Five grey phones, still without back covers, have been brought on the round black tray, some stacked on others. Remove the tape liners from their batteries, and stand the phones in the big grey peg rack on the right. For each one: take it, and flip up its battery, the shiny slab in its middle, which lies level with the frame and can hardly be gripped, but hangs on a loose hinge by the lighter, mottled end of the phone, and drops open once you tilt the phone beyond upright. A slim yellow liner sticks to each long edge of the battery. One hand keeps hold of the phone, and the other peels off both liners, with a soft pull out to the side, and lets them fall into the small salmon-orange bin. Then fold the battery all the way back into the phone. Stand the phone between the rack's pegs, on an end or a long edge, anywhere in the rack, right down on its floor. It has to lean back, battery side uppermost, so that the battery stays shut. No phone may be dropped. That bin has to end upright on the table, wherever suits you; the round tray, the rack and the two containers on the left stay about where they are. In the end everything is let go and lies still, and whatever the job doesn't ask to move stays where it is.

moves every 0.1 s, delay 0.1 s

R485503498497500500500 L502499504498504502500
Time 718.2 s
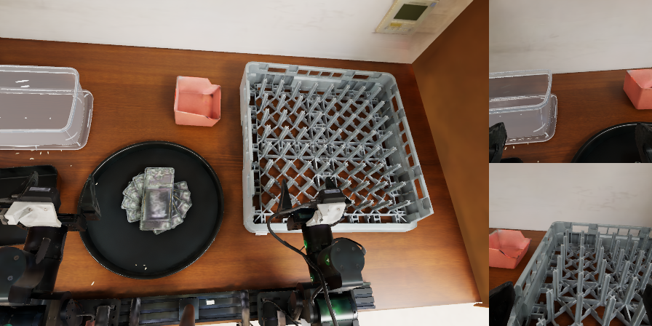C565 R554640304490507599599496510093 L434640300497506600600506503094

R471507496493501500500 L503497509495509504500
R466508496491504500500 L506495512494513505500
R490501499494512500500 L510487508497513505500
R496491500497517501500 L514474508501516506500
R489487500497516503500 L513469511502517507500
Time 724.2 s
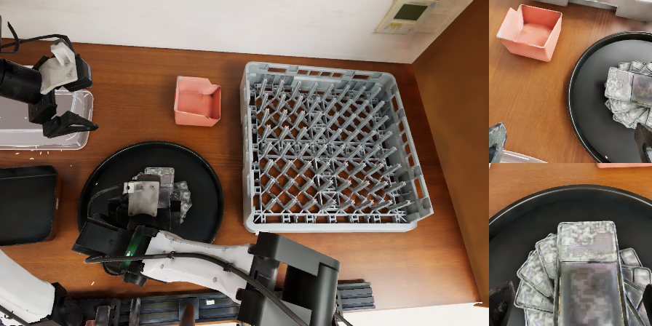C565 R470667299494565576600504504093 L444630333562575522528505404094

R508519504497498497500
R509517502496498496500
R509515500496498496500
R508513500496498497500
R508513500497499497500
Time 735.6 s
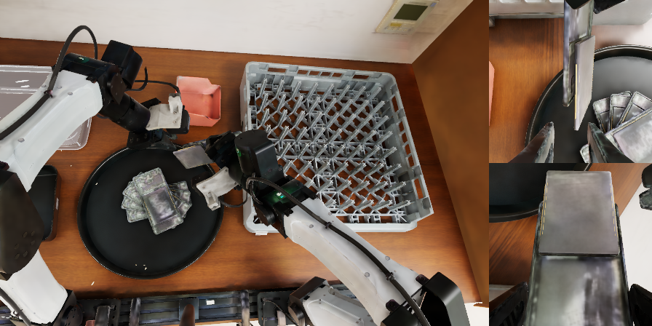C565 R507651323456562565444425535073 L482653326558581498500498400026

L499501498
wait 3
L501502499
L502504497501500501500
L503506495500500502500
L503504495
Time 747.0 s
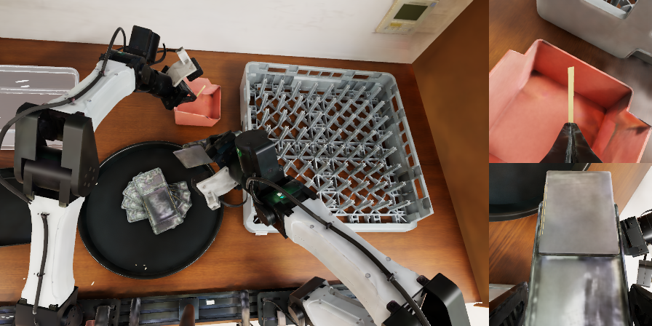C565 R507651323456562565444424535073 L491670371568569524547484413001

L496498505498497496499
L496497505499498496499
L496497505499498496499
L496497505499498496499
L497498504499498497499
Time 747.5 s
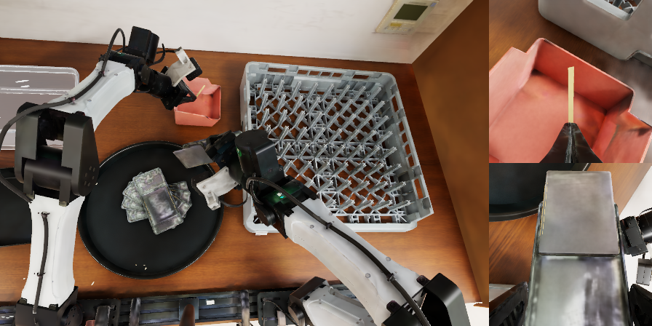C565 R507651323456562565444424535073 L491671372569568524548482414001

L499498503
L501498501
L501498501
L501498501
hold
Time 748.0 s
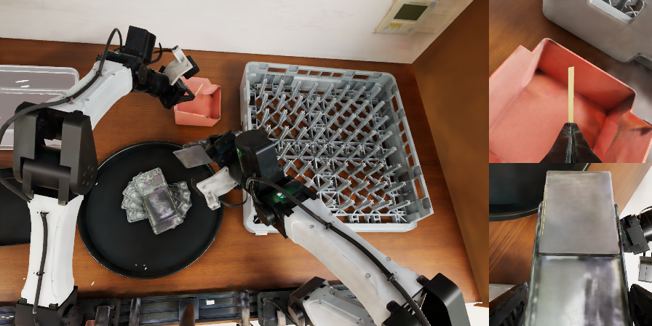C565 R507651323456562565444424535073 L490670372570567524549480415001

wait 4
R506498504501505505490 L500499500500500500524
R513495509502510511490 L500500500500500500524
R519496511501515515490 L500500500500500500516
R524504506499516515490
R523507503497515515490 L499485497496497496500
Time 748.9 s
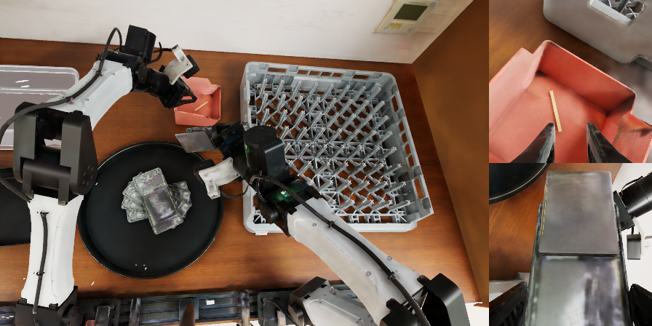C565 R509646329456553573457416535073 L490670372570567524549480415024

R522504502498515515490 L499470493493493491500
R518503500498512513490 L499465493492493490500
R518503500498512512490 L498453490491491487500
R520503502499513513490 L498442487491490486500
R519504501499512511490 L498444486491491487500
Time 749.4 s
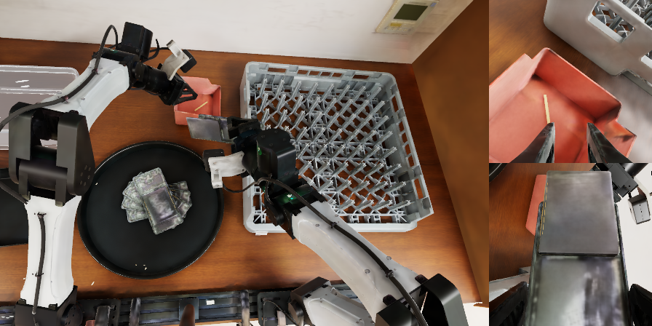C565 R515645333460544580480410539073 L490665372574562524553468421024

R520505501498513512490 L499443486491490486500
R520506502498513512490 L498447484489489485500
R519506502498512511490 L497456483488491487500
R520507502498513512490 L497454482487490486500
R521509503497514513490 L498450481487489485500
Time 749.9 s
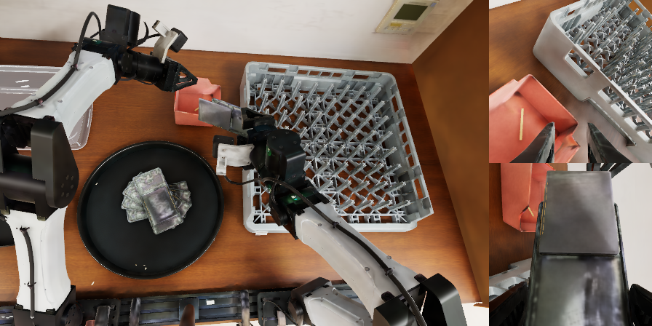C565 R520641337465535587501407538073 L491647370581552529555452432024

R519512501497512511490 L498457482488491487500
R515515498489516528490 L504462476487490486500
R510518495482520546490 L509469470485488484500
R507517495479523558490 L516482460482487483500
R507517494478523561490 L521490456480488483500
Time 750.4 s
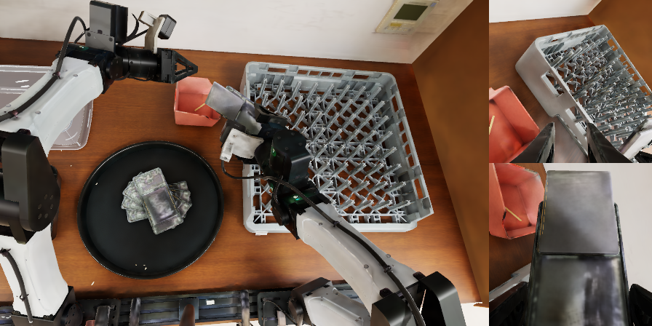C565 R523639339470531590538417541073 L492634366585539536553436445024

R506517494481520552490 L522498460481491487500
R506516494482519548490 L520503467482491490500
R506516494483517544490 L515504475485490492500
R506516494484516541490 L512502478488490493500
R505516494486514535490 L510500480490491494500
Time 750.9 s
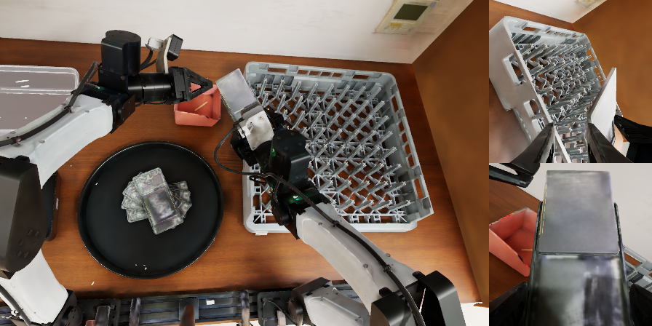C565 R524639339471531590586466539073 L501634354587530538545420461024

R505515494489510524490 L505498485493493497500
R506516494492506513490 L504498490495494498500
R506516494494504506490 L504497494497495499500
R505516494496503502490 L506498494498496499500
R505516494496502500490 L507499495498496499500
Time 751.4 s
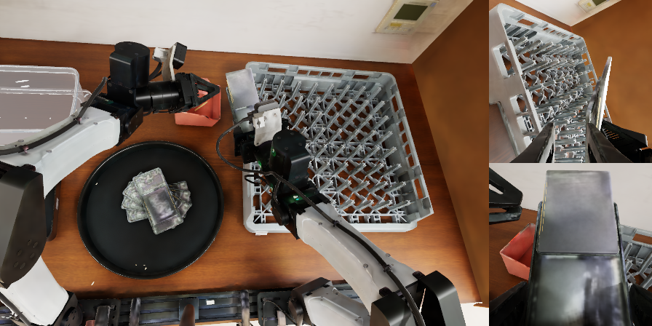C565 R524639339471532590594493532073 L505634352587528541542415469024

R505516494496501499490 L507501496498497500500
R504513495497501499490 L507504496497497500500
R504508497 L504504497498497501500
R503504498 L502504498499497501500
L501505498499497501500
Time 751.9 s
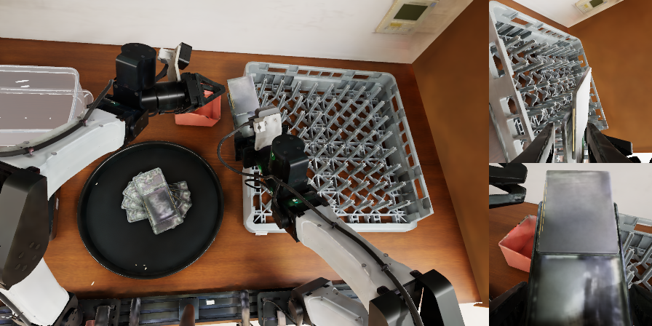C565 R525643338472534590595494532073 L507633352587527542541414470024

L500505498499497501500
L500506497499498501500
L500506497
L500506496
L500505496
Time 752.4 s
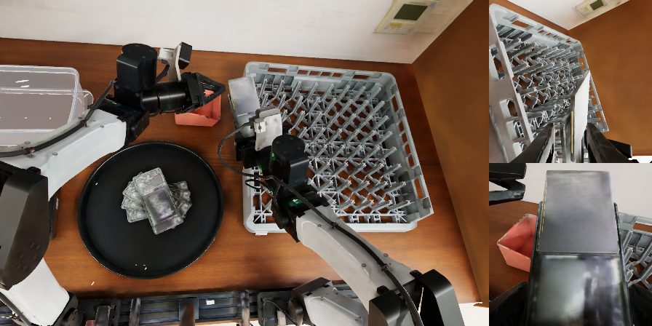C565 R525644338473535590595494531073 L508633352586527543541414471024

L499502497
L499498499
L499496499
L499496499
L500496499
L500495499
L500495499
L500495500
L500496499
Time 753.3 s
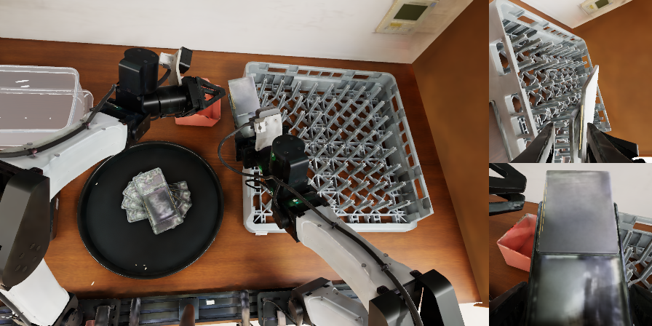C565 R525644338473535590595494531073 L508635351586528543542414472024

hold
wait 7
L502498502
L504496503501500500500
L506494505502500499500
L508492507
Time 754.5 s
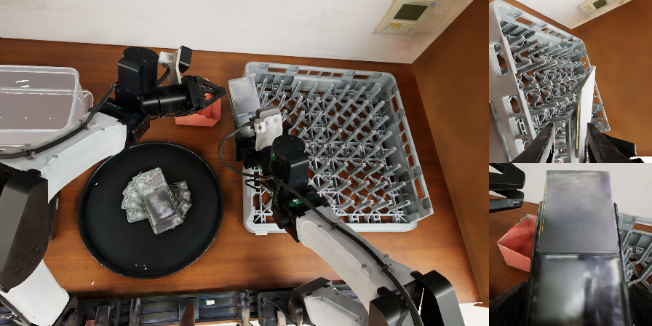C565 R525643338473535590595494531073 L508634351586528543542414472024

L506492507
L505493508
L503494508
L503494508
L503494508
L503493508
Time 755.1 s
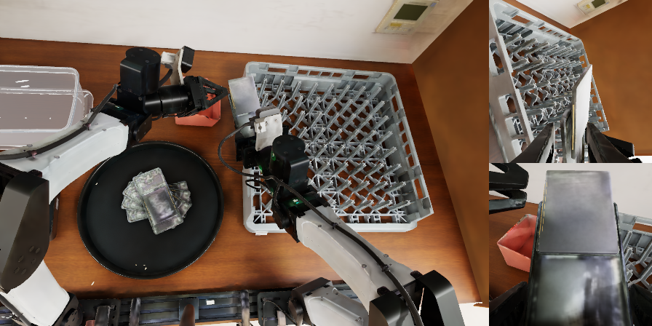C565 R525643338473535590595494531073 L509633351586527543542414471024

L503497507
L502503504
L501507503
L501508502
L500506501
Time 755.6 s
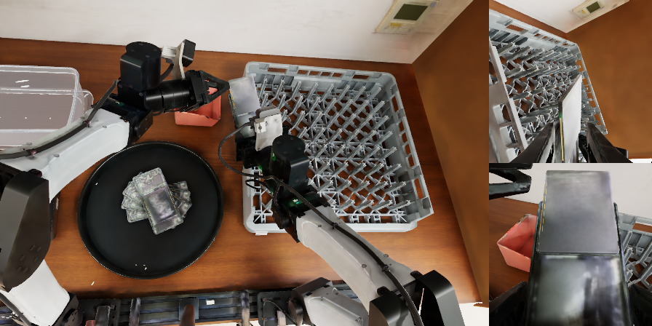C565 R525643338473535590595494531073 L510631353586526544541414469024

L500502501
hold
hold
hold
hold
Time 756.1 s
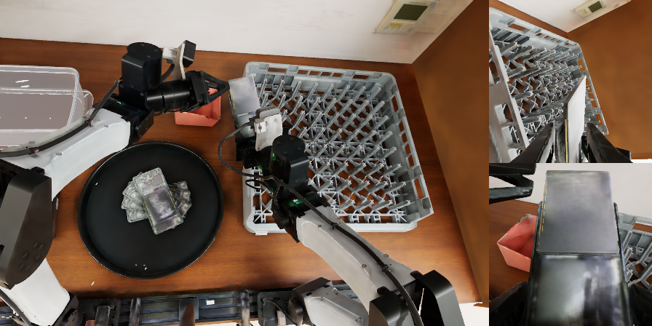C565 R525643338473535590595494531073 L510632353586526544541414470024

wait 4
L501501500
L503502501
L504502502
L505501502
L505500502
L504499502
L504499502
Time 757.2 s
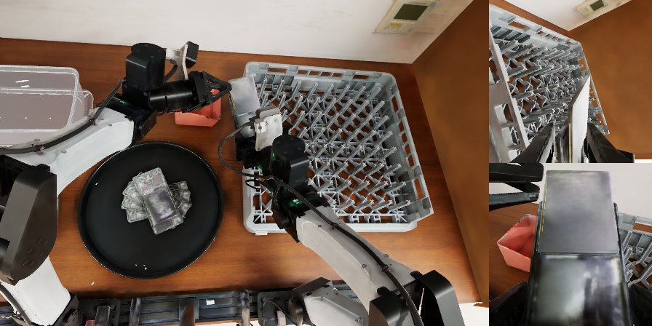C565 R525643338473535590595494531073 L511633354586526543541414470024

L504500502
L503500501
L502500501
hold
L501498501
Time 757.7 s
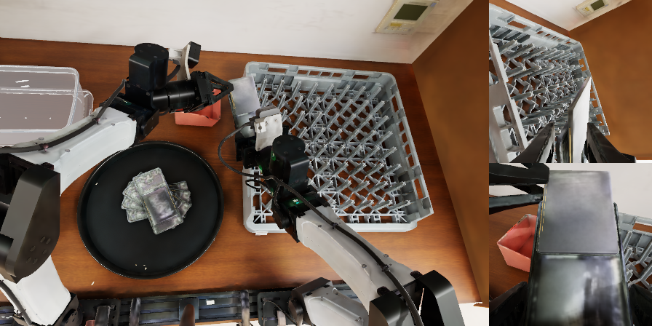C565 R525643338473535590595494531073 L512633354586527543542414471024

L501498500
L501498500
hold
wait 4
L500500500500500500475
L500500500500500500475
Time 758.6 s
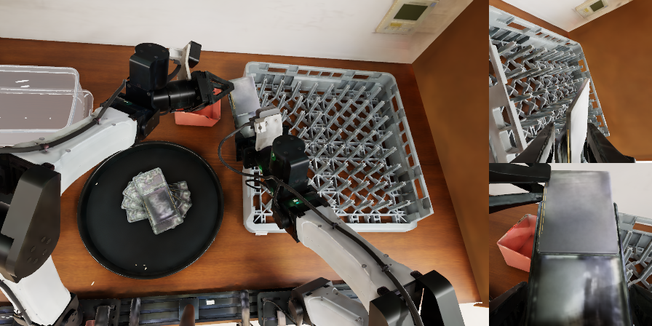C565 R525643338473535590595494531073 L512633354586526544541414470016

L499500500500500500493
hold
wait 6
L497500499501498498499
L495500498501495497499
L492503496500491496499
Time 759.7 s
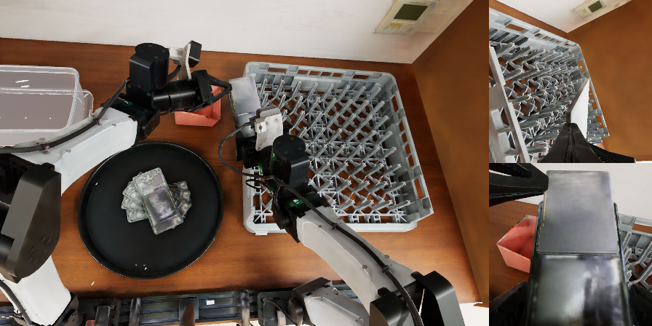C565 R525643338473534590595494531073 L512632354586524544540414468001

R498503500 L488504495498488495499
R498502500 L484504495497484495499
L482501495497483495499
R502500502 L479501494497482495499
R503500503 L478501494497482494499
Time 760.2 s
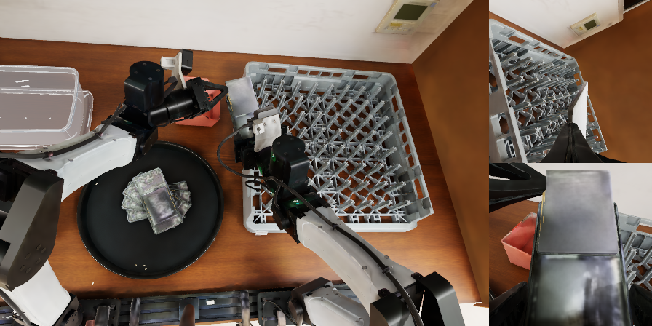C565 R524643337470535589594493534073 L510633353582517555538412470001

R505500503500503500490 L477501494497484495499
R506500504500504499490 L478502493497486496499
R507499504501504499490 L479501494498488496499
R501499502 L484499495499491497499
R495498500501497499490 L485498495499492498499
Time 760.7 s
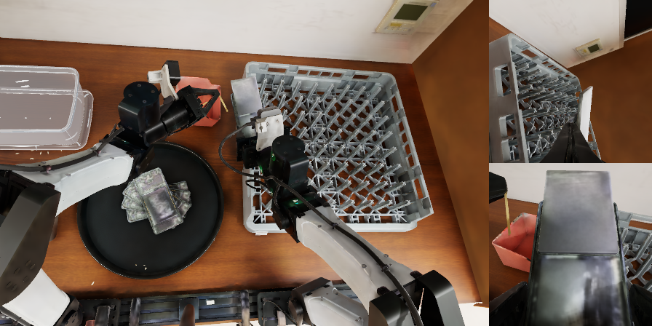C565 R526644338475535590596494528073 L505634351573513567537410477001

R494498499500496499490 L486498493499493498499
R494499499500496499490 L485496493500492497499
R494498499500496500490 L485497492500492497499
R495498499500497500490 L487498493500494498499
R495498499 L490499494500496499499
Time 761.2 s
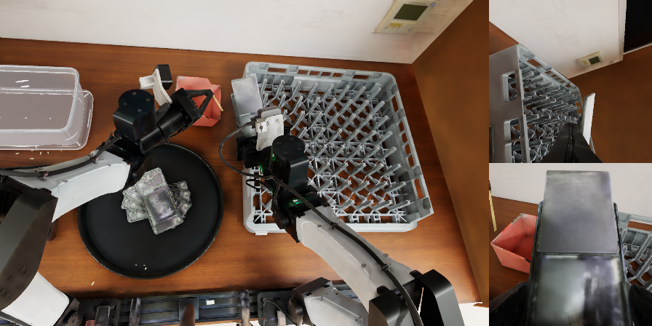C565 R526644338475535590596494529073 L501634351568511573536409480001

R497498500 L493498495
R498498500 L494498494
R498497501 L494499494
R499497501 L495499494
R500497501 L496497495
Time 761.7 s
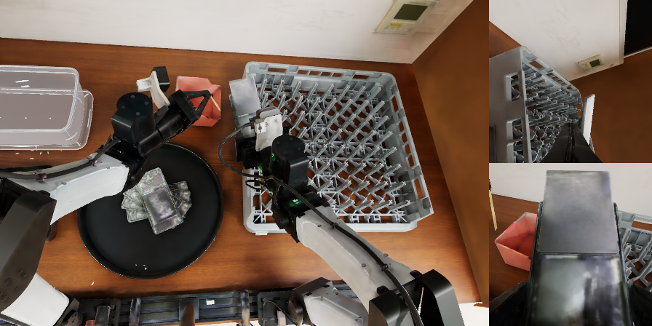C565 R526644338473535590595494530073 L500634350567510574536409481001

R500498501 L497498497
L499499498
hold
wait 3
R506489494508502497490 L498511511498502505499
R511478489515505494490 L496522521497505510499
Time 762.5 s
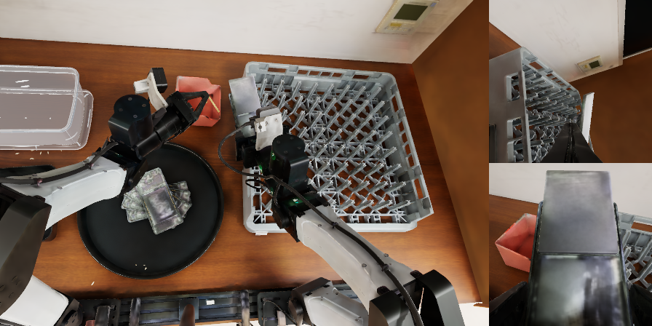C565 R525643338473534590595494531073 L499634349566511574536409481001

R512483488513505494490 L496517521499505509499
R516488483513507492490 L498518527501507511499
R519490481514508491490 L501524529499510513499
R516496483510507492490 L501519524501509511499
R517492483511508491490 L500520525502510511499
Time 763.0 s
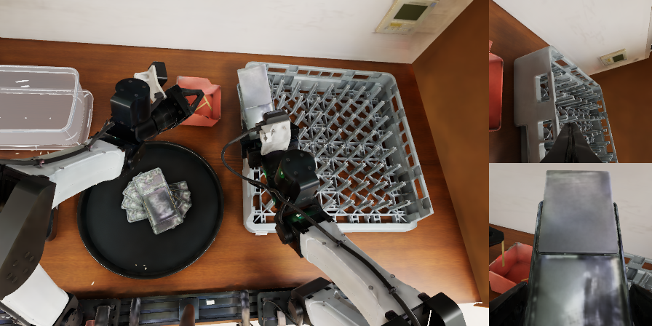C565 R529631335478513597596483524073 L496643357566525571546412487001

R518489481514509490490 L500524528501511513499
R515495483510508492490 L501519525501509510499
R517493483511508491490 L499522526502510511499
R519491481514509490490 L499525528501511513499
R515496484510508492490 L499519525502509510499
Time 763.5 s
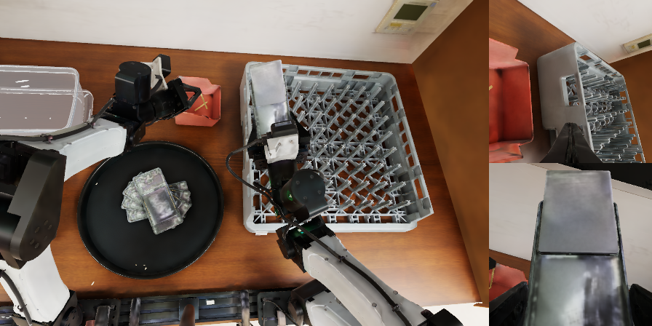C565 R533622330486492599596473512073 L495651365568537563557419487001

R515498485508508491490 L498520524502509510499
R514499486508507492490 L499520523501510510499
R514496485509507492490 L499520525502510510499
R511503489505506493490 L499516519503508507499
R510506490503506494490 L499515516503507506499
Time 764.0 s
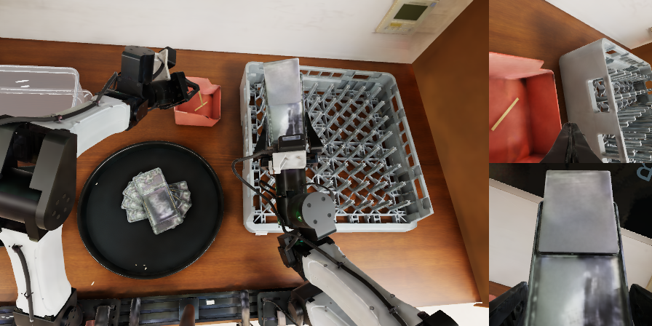C565 R537613326491474596594466499073 L493659372567548556566426484001

R510506491503505495490 L500514515502506505499
R510507492502505495490 L499515516501506505499
R509510493501504495490 L498515515500505504499
R508512494500504496490 L498514514501505504499
R507512494500504496490 L498513513501505503499
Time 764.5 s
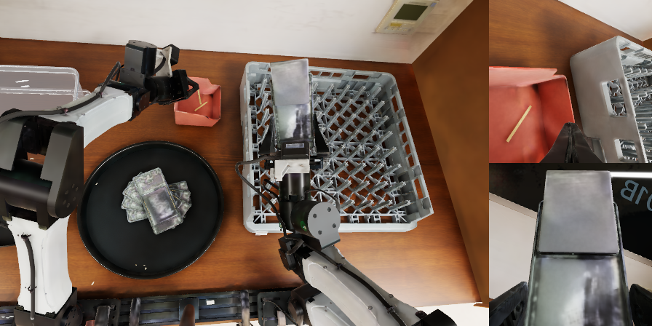C565 R539609323494464593592463492073 L492662376566553553570431482001

R507513495499503496490 L499513512501505503499
R507512495499503496490 L499514512500505503499
R506513496499503497490 L499513510500504502499
R504514497498502498490 L499510509501504501499
R503517499496502498490 L499509507501503500499
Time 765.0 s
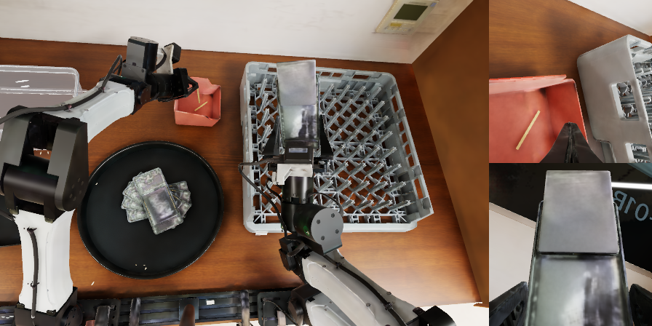C565 R541607322496459591591462487073 L492664378566555551572433480001

R503518499495501498490 L499508506500503500499
R503517498495501498490 L500508506
R503517498496501498490 L500508506
R503512498497501499490 L500508504
R502506499 L500506501
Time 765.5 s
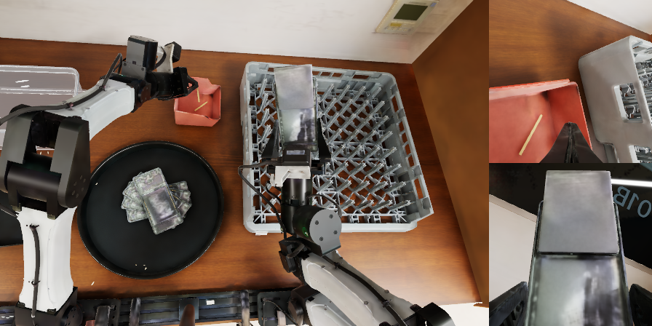C565 R541610321495462592591460488073 L492666379566555550572433479001

R502503500 L501501501
L501498501
hold
hold
hold
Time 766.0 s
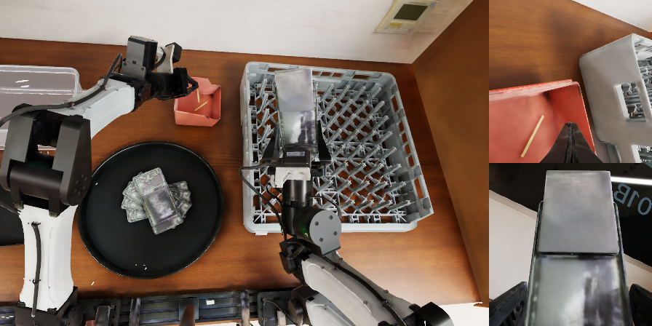C565 R542611321496462593590459488073 L492666380567555549571433478001

hold
L499501500500500500524
L499501500500500500524
R500500500500509478490 L499501499500500500516
R500500500501519457490
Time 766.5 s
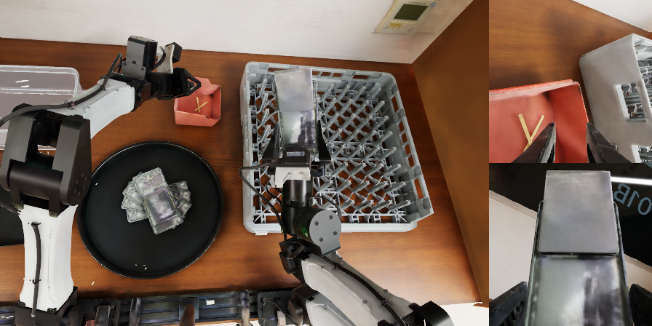C565 R542611321496462593590458487073 L492666380567555549571433478024

R500499500501525442490 L487493495503505504500
R499500500501527435490 L476485491506510507500
R499499499501522446490 L475480493509511506500
R499499499501523445490 L473465495514513507500
R499498499502524443490 L471457492516515508500
